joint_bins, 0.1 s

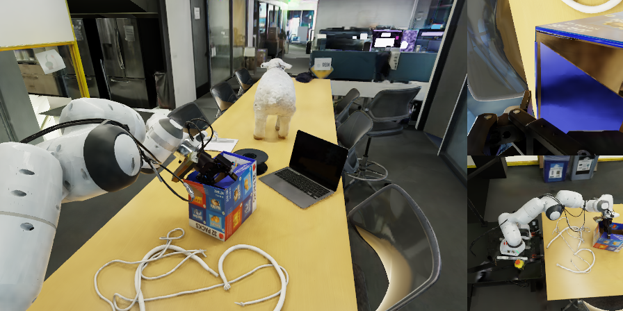R joints 24 57 -18 -62 -36 106 33, 765 -8 187, 6 -76 -65, 14 65 -74, 88. Camera -7 -272 706, 85 27 -44, 30 -95 -1

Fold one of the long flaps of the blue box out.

128 127 128 127 128 128 128 255
